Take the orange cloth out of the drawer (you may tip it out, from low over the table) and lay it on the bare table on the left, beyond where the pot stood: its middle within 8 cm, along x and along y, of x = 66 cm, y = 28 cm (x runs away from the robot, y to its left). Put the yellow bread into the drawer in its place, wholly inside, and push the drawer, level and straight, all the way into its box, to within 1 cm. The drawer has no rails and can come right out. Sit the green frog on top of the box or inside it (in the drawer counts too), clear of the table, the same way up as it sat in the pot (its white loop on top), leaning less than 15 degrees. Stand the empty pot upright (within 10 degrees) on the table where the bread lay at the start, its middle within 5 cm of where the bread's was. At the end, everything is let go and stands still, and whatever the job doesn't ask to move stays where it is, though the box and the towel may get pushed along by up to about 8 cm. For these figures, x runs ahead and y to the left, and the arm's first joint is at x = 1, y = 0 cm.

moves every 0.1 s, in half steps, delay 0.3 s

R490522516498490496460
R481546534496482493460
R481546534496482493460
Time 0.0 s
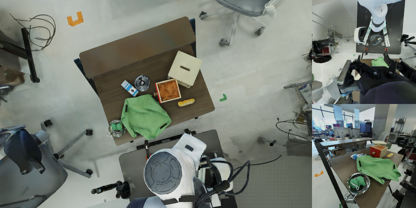C586 R524671207530593478407523472087e539605110

R478556545495476489470
R478562554494472487480
R475568562494468487490
R481554547495474489500
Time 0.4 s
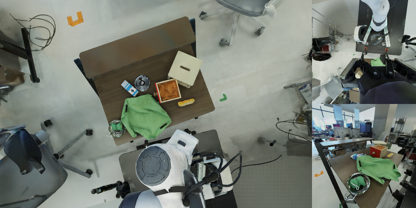C586 R521676210533592478409524466055e538604114

R480556550495472489500
R478556554495470489500
R472562561495466489500
R478548549496474491500
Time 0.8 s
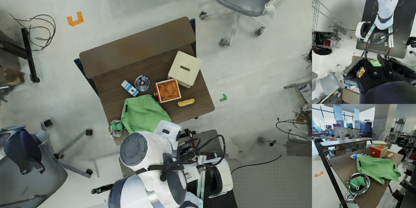C586 R517686217541589479416528453045e535602123

R477552552496474491500
R474552560496472491500
R469558567495468489500
R472544556496474491500
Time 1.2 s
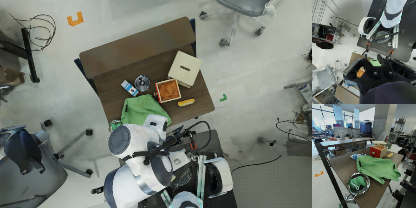C586 R514695222547586483424530442045e532602131

R470550557494474492500
R469552563493472490500
R466560571493468490500
R471546559496474491500
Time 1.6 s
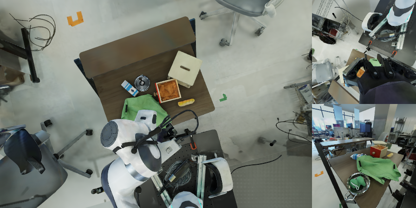C586 R511703229553583487434532432045e529603140

R468550561494474492500
R467554563494472492500
R461560571493468490500
R469548558494476492500
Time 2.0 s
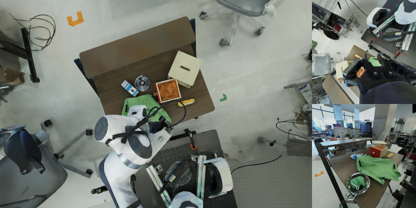C586 R507712235559580491445533423045e525605150

R467552559494474492500
R465556564494472492500
R461562571493468490500
R466548557495476494500
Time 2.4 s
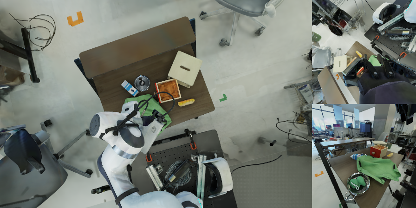C586 R503720242564577497456532416045e521609159

R465554560494476492500
R463556565494472492500
R460564571493468490500
R466552557495476494500
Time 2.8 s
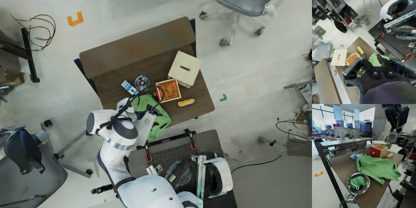C586 R500729248567574503469531410045e517613168

R464556558495476494500
R465558564494472492500
R460564571493468490500
R467550559494476492500
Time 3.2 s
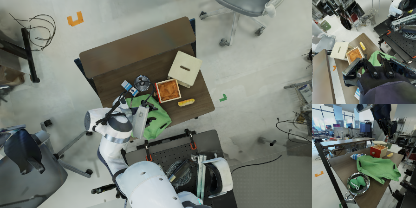C586 R496738255570571509482530406045e513619176

R466556562494476492500
R466558566494472492500
R464562572494470492500
R470552560496476493500
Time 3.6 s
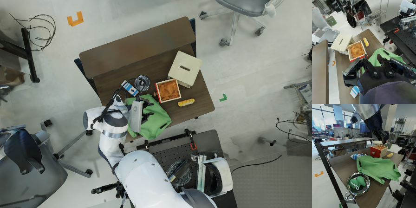C586 R492746261572568516496527404045e509626182

R471548555496478493500
R474540551496480493500
R476534550497482495500
R478530546497484495500
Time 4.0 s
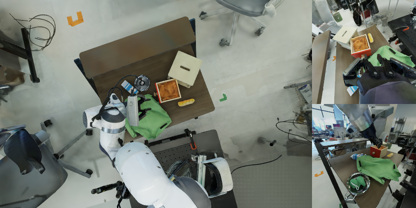C586 R488755267572565523508524403045e505633187

R480524541498486496500
R483520538498488496500
R484516535499488498500
R485514532499490498500
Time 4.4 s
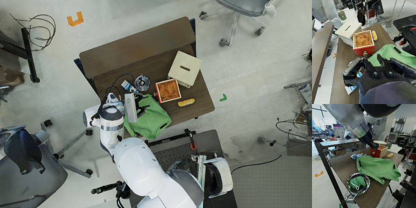C586 R486759271572564527516522404045e502638190

R485514532499490498500
R487514531499490498500
R487510529499492498500
R489506523500494500500
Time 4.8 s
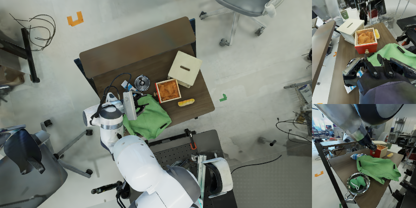C586 R484762274572563529520521404045e501641191

R492502520
R494500519
R494498519
R494498519
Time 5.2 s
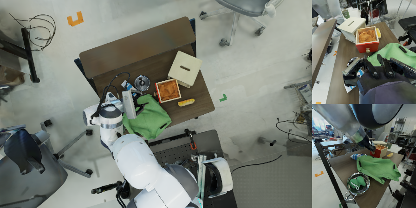C586 R484763275572563530521520404045e500642192

R495500516
R496500511
R498502505
hold
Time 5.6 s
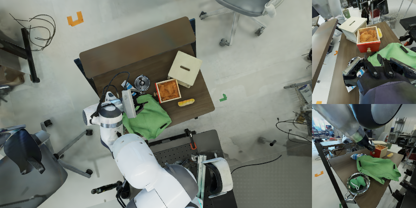C586 R483763276571563531523521405045e500642192

hold
hold
hold
hold
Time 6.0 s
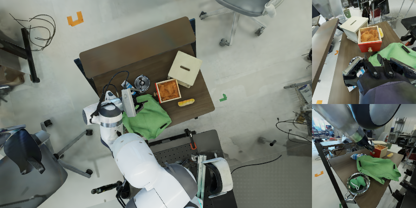C586 R483763277571563531523521405045e500644193

R518516504
R537534511
R551550517
R559560515
R555556513
R547548510
R537536506
R527526505502504504500
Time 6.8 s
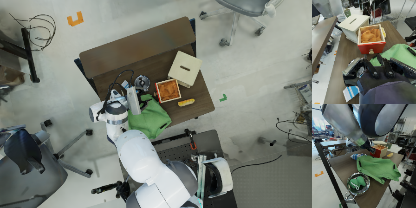C586 R490771281572562532524520405045e501646195

R519518502504506503500
R513512500504506503500
R507508501504504503500
R504506500504504503500
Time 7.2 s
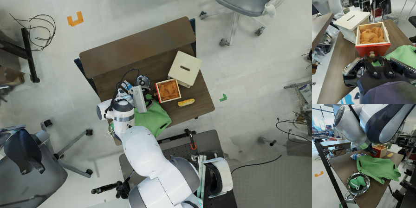C586 R495775282572562531525519405045e502649197

R502504499504504503500
R502504499504504503500
R502504499504504503460
R502504499504504503460
R504504498502504504460
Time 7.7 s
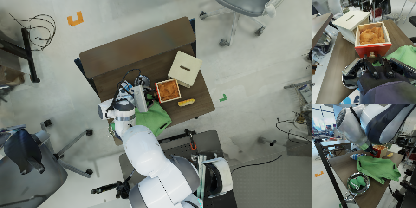C586 R496776282572562531524519405045e502649197

R502504499502502504467
R499504498501502502476
R498504496501502502476
R498504496499500503476
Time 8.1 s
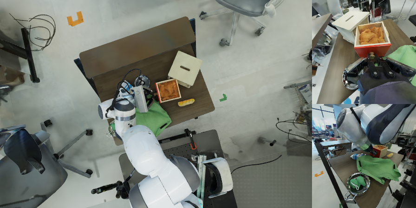C586 R497776282572562531523520405023e503649197

R498504496
R498504496
R500504496
R500502496
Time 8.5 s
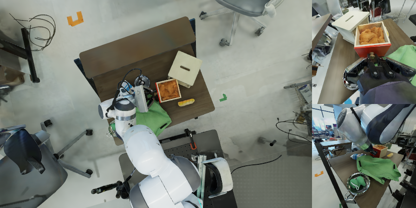C586 R497776283572562531523521405023e503649197

R493494481
R488484466
R485444461501502502490
R486404458502504504490
R492364457508514512490
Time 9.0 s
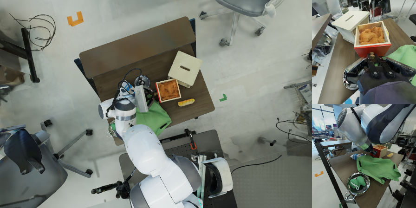C586 R496776282571563531523521405023e503648197

R501332457513524518490
R513358462512520514490
R516358456512524516490
R515364450514526520490
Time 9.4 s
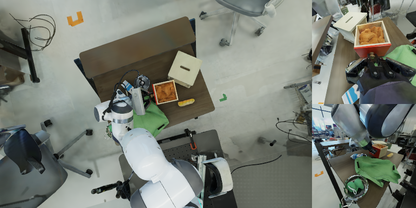C586 R491767279568567530516526405023e505641193

R513398455510522515490
R513424464506512508490
R516454470501506502490
R514476475
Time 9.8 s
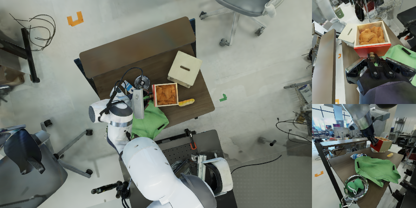C586 R490750277564571528502534406023e509630187

R513482478
R511482481
R509478487
R509478491
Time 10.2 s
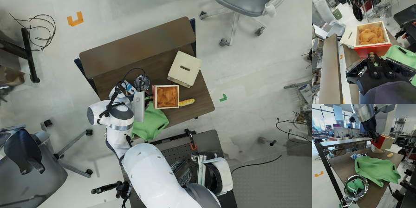C586 R491747274564572527499535406023e511626183

R506484495
R505490497
R504498500
hold
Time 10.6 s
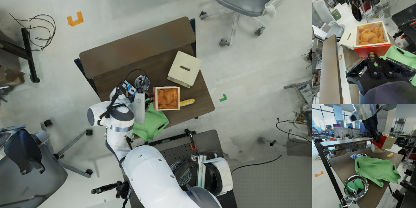C586 R492744273564572527498536407023e512625182

hold
hold
R496502502
R496502502
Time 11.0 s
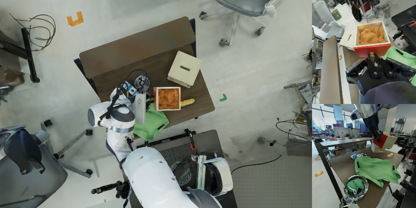C586 R493744273564572526499535406023e512624181

R496502502
hold
hold
R500502504
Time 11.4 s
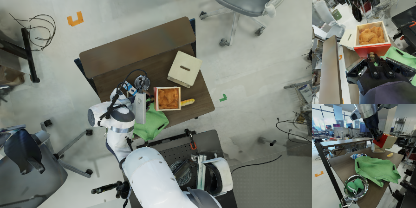C586 R492744273564572526500535406023e512624181

R500502504
R498502505
R497502504
R497502504
R497502504
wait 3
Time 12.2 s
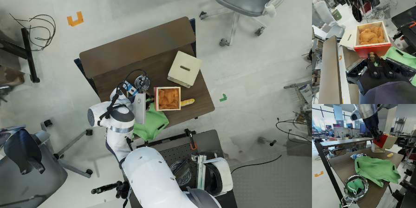C586 R492744273564572526499535406023e512624182

hold
hold
R487492502506508508490
R475484504512514514490
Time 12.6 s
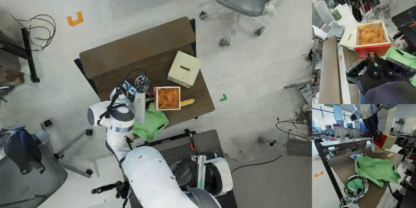C586 R492744273564572526499535406023e511625182

R457474508519524524490
R445466512524530530490
R437460513529534535490
R435456512531536536490
R435456512532538538490
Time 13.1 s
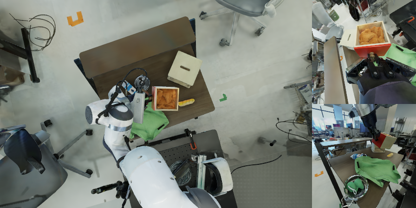C586 R488742274561575524488539409023e511624182

R436458512531538540490
R437460513531538540490
R438462515531538540490
R436466516532538538490
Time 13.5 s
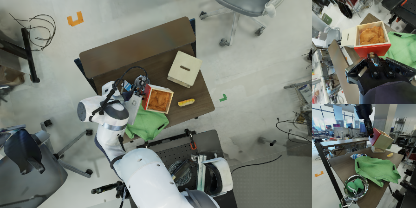C586 R478736276553581524465547419023e511623180

R434470515532538538490
R431476514532538538490
R432480516530538539490
R432486516530538539490
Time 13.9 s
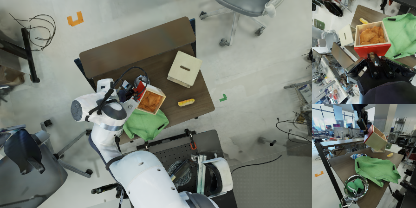C586 R469732279543586527442549435023e511622179

R434488520530538539490
R432494520530538539490
R429500524530538539490
R428508527530538539490
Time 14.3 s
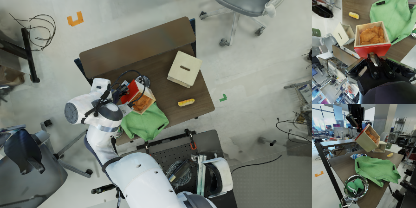C586 R459730281534589532424546454023e510622178

R426514530530538539490
R425520533532536538490
R425522537532536538490
R423522538532536538490
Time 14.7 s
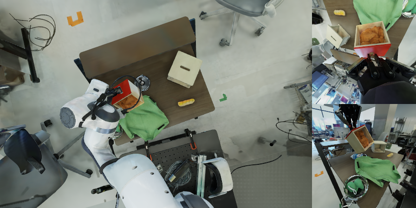C586 R448729283525589538409535476023e508623178

R423522538532536538490
R426526535538532535490
R430530530541530533490
R443540520547522528490
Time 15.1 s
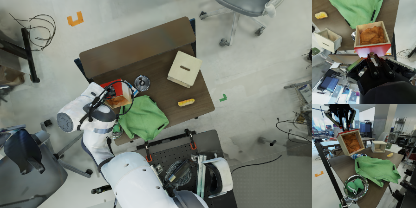C586 R437733287517586548402519501023e503627180

R456548511550516524490
R472554498554506518490
R484558486554500513490
R496550473555498511490
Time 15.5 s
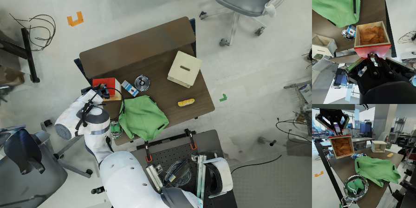C586 R429737289515576563401507515023e496631179

R500542464552496510490
R506526463550496506490
R508516462547498505490
R510510466542498504490
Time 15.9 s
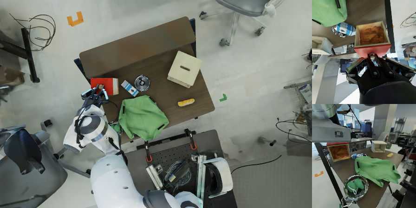C586 R427744288513555582401499517023e487635175

R510510470536498505490
R513510476526496503490
R513510482519496502490
R516510488510496502490
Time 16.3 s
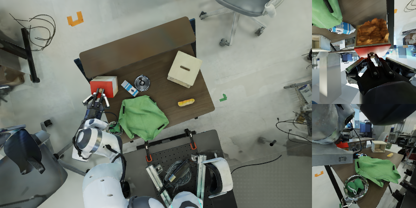C586 R426745284513534593402494516023e480638170

R516510492505496502490
R516510492
R516510492
R515494477
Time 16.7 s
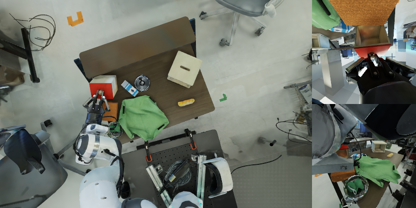C586 R426745283513526596402492516023e477640168

R513476464503498501490
R510454453
R508436445504498500490e537438475
R509446455e536446482
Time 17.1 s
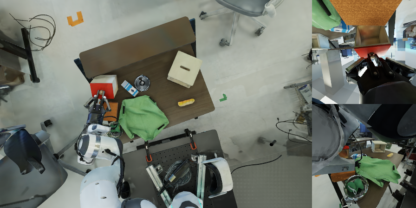C586 R427746282512525596401492515023e477639167

R513464467
R514482479
R513492487
R513496489
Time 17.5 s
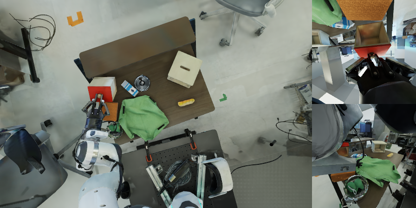C586 R426739277512521597401491514023e479636164

R509496491
R504494496
R502494499
hold
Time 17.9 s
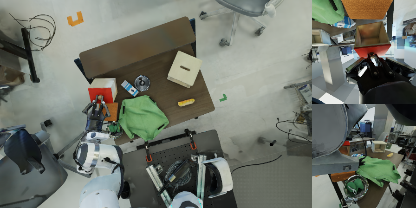C586 R427738275511522597401491514023e481633164

hold
R498504501
R498504501
R498504501
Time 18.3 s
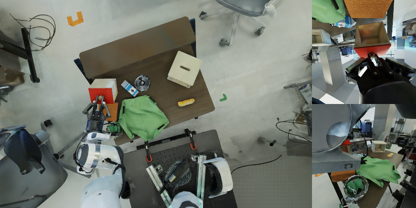C586 R428737275511523597401491514023e482632164

R498504501
R498504501
R498504501
R498504501
R497472504489500501490
R497440504478500500490
R499424512461500502490
R503414519449502501490
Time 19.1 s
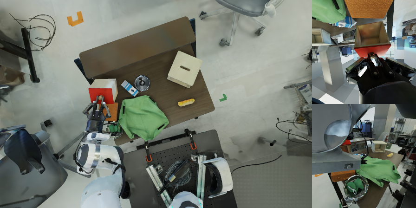C586 R428737275511523597401492513023e483630164

R517430516449494492490
R527454509455486482490
R538482496463478471490
R547504483469476464490
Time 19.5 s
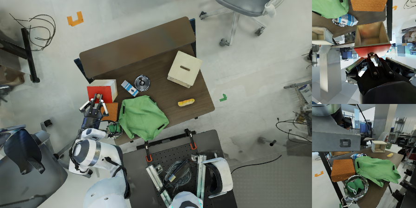C586 R429725278512543589401499514023e492624164

R552512474472474462490
R554510469474472462490
R556504470474472462490
R559500471474472462490
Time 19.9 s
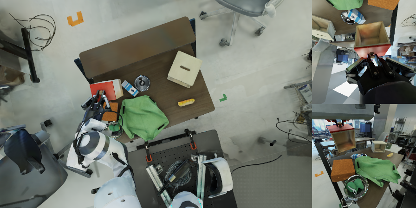C586 R435724279511552585402517502023e498619164

R560496472474472462490
R559496475476470461490
R559496475476470461490
R559498475476472461490
